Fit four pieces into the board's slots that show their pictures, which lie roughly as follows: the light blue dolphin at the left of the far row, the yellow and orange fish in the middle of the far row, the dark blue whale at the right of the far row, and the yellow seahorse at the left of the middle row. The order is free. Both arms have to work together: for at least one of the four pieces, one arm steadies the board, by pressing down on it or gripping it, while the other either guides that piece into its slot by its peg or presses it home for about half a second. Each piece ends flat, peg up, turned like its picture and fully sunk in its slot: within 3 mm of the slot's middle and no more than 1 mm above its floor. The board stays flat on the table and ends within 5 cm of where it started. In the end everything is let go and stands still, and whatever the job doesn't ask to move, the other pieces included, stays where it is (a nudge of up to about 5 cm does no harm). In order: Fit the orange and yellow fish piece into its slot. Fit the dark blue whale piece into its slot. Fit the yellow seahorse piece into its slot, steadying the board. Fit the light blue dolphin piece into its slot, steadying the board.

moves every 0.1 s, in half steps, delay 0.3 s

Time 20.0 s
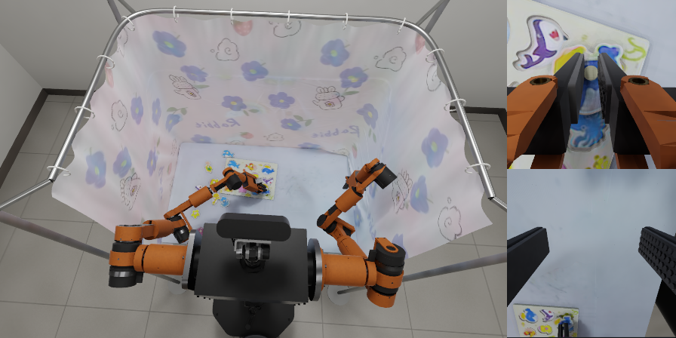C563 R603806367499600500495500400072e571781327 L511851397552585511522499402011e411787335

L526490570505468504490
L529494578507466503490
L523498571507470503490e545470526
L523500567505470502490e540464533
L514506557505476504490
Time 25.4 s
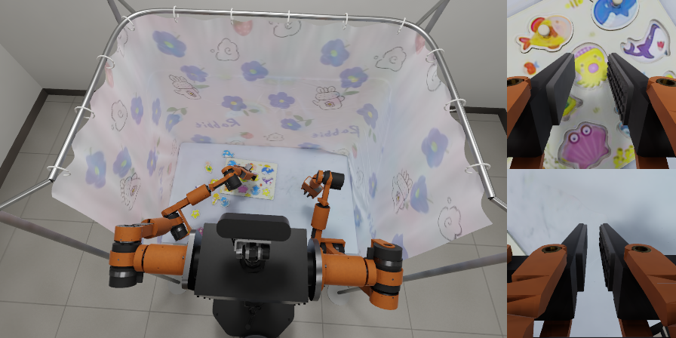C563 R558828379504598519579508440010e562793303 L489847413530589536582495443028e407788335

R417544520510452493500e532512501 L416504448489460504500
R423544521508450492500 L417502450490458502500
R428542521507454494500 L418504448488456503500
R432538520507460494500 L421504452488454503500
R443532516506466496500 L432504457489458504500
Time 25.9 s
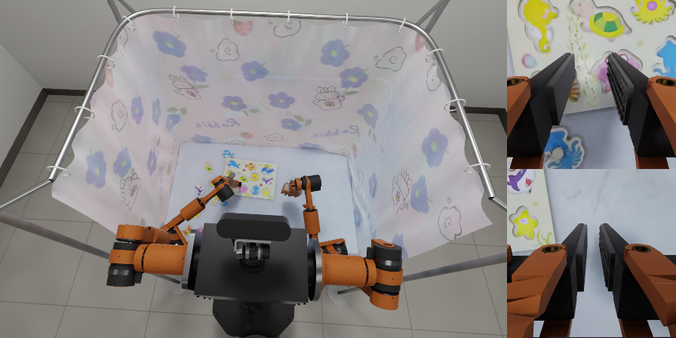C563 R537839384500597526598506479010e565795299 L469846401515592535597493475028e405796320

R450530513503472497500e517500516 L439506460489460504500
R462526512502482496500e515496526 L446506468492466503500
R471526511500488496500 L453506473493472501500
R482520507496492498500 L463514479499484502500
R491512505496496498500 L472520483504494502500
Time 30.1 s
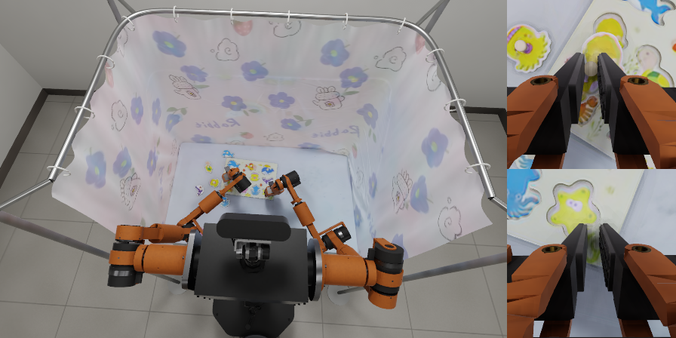C563 R518856390495597524598500521010e570793310 L461848412483592535591501542011e425790327

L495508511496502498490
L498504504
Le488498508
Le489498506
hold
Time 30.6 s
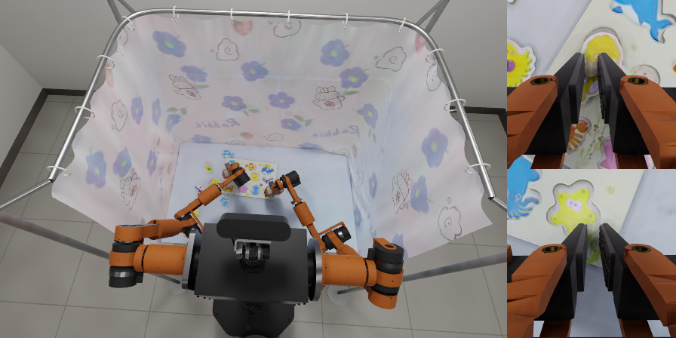C563 R518856390495597524598500521010e570793310 L461852418484593533591501542011e422786335

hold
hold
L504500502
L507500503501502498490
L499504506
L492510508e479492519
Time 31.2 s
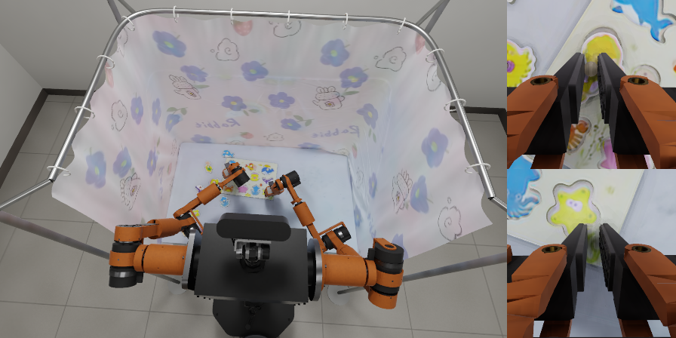C563 R518856390495597524598500521010e570793310 L461852418484593532591501542011e421785336

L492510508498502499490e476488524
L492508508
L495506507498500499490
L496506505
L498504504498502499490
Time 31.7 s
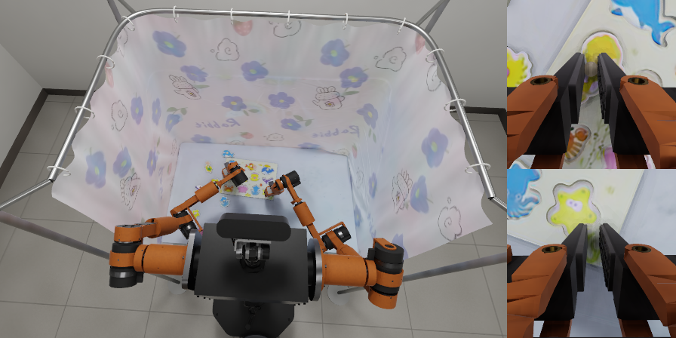C563 R518856390495597524598500521010e570793310 L460854420486594532591500541011e417784339

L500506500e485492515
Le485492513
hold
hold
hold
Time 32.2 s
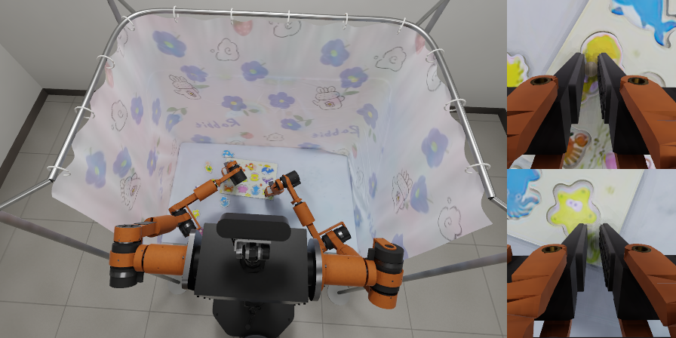C563 R518856390495597524598500521010e570793310 L460855420487594531592499540011e416783341

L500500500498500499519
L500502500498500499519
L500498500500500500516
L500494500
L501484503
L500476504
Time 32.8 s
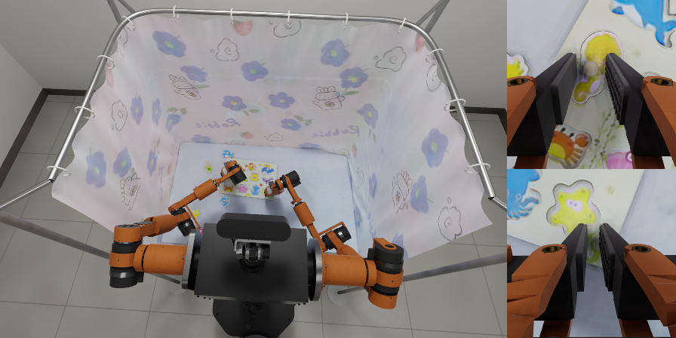C563 R518856390495597524598500521010e570793310 L460855420487594531592500540026e415782342

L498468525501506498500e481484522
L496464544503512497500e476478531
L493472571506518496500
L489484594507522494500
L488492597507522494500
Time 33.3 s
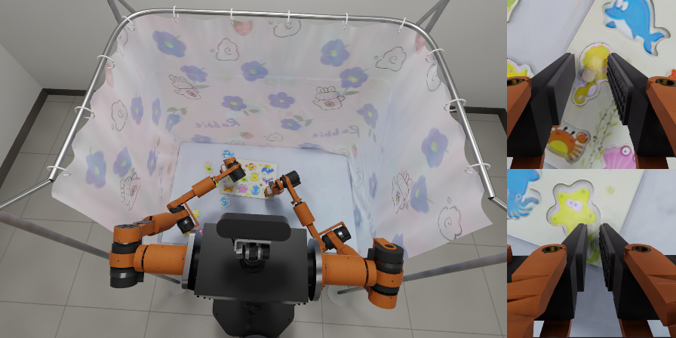C563 R518856390495597524598500521010e570793310 L460850424488594532593499537027e414780345

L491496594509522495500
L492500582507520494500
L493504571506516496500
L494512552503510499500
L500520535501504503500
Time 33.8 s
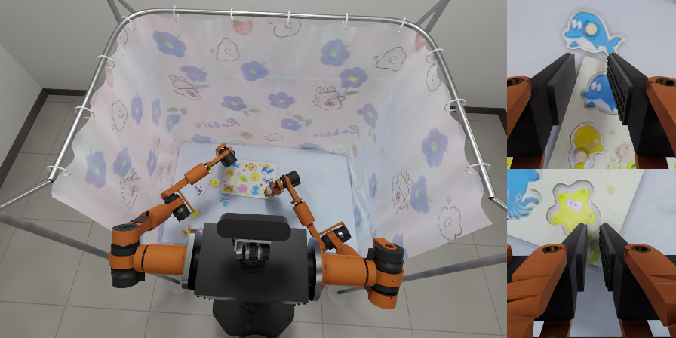C563 R518856390495597524598500521010e570793310 L458847447500592539599493516027e409771354

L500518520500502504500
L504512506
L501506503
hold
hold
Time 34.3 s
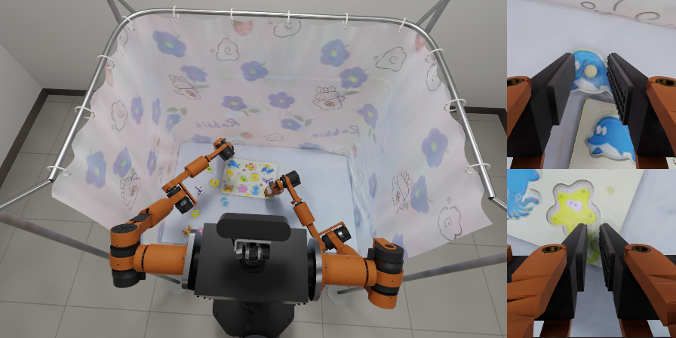C563 R518856390495597524598500521010e570793310 L456851457502591541599494509027e412765359

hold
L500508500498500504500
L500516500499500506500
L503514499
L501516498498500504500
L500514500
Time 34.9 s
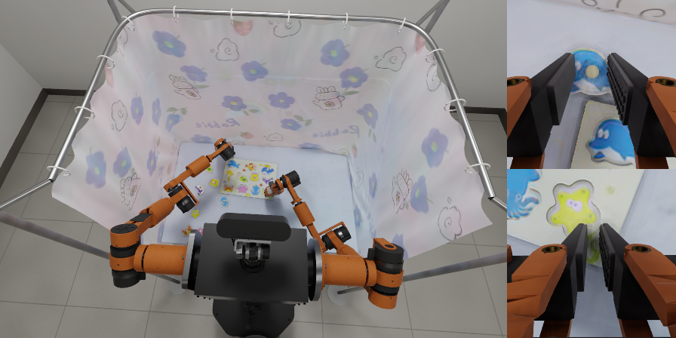C563 R518856390495597524598500521010e570793310 L456853457500592540600496509027e414764360

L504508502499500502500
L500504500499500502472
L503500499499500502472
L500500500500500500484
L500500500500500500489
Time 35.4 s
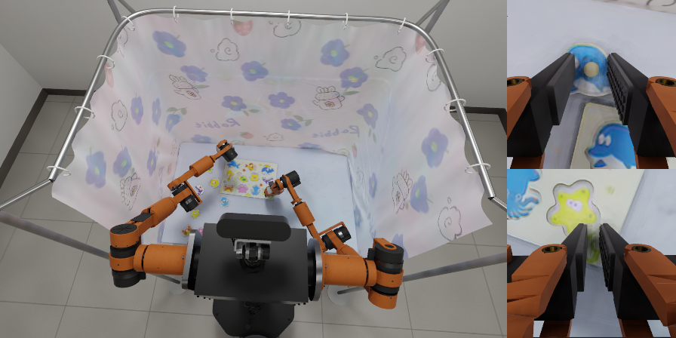C563 R518856390495597524598500521010e570793310 L457857457498592540600499509022e418763360

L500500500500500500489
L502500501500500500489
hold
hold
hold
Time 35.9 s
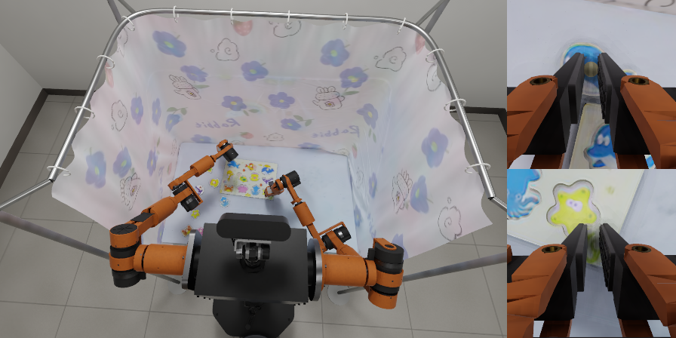C563 R518856390495597524598500521010e570793310 L457856457497592540600499509011e419762360

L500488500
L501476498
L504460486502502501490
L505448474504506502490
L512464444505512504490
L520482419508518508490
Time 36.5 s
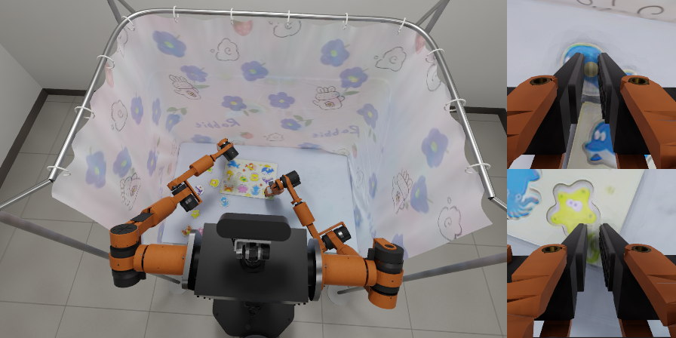C563 R518856390495597524598500521010e570793310 L458852457498592540600499508011e417763360

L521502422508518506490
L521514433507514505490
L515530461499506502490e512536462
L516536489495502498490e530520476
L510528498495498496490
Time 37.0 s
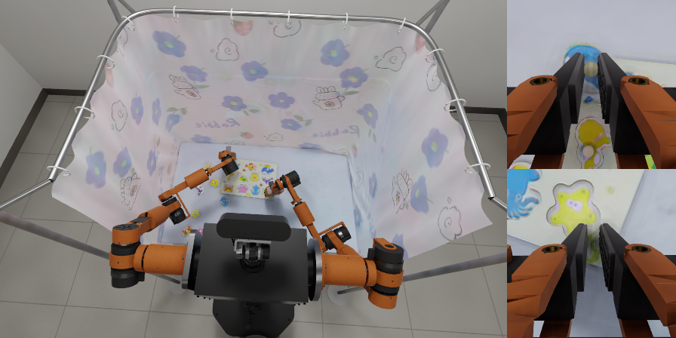C563 R518856390495597524598500521010e570793310 L462846441499589546600503495011e406775351

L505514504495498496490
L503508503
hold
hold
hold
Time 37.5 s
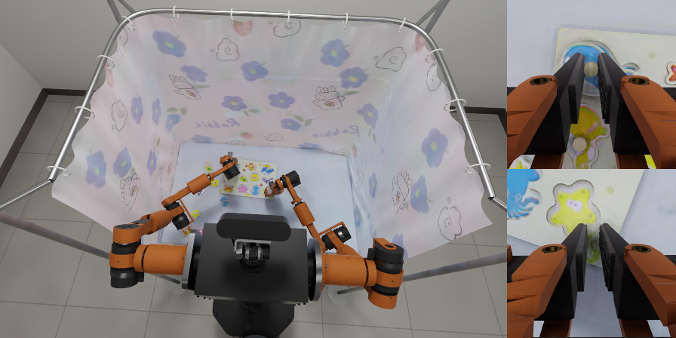C563 R518856390495597524598500521010e570793310 L464853438501590543600502494011e409779347

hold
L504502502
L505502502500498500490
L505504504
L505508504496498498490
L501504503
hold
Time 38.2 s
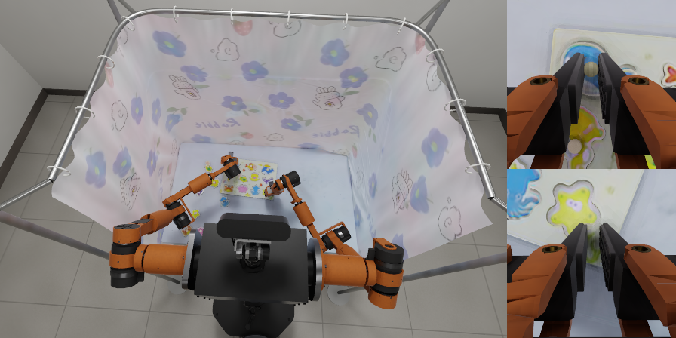C563 R518856390495597524598500521010e570793310 L465853438501590543600502495011e410778348

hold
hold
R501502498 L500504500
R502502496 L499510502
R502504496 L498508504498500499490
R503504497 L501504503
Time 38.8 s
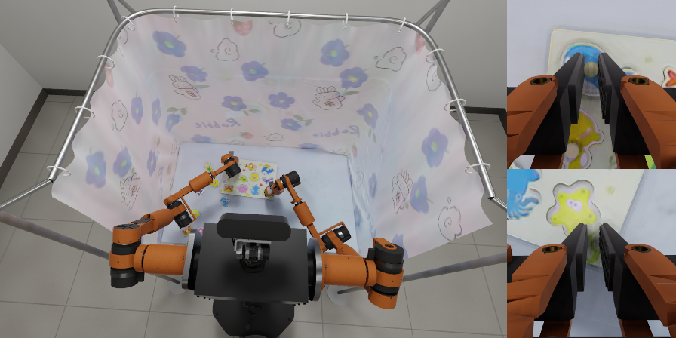C563 R518856390495597524598500521010e570793310 L466854439501591541600501496011e411777348

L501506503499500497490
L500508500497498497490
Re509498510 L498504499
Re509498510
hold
